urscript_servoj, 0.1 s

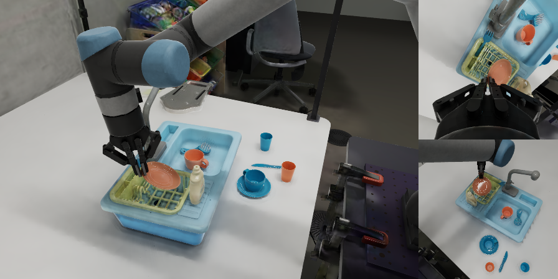R joints -181 -56 91 -117 -91 50, 629 121 184, -14 -2 -99, -76 -64 11, 6. Camera 282 541 642, 31 -75 -59, -92 -39 0
servoj([-3.1553, -0.9702, 1.5833, -2.0507, -1.5884, 0.8656])
rq_move(238)

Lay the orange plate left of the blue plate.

servoj([-3.1572, -0.9822, 1.5818, -2.0482, -1.5882, 0.8640])
rq_move(255)
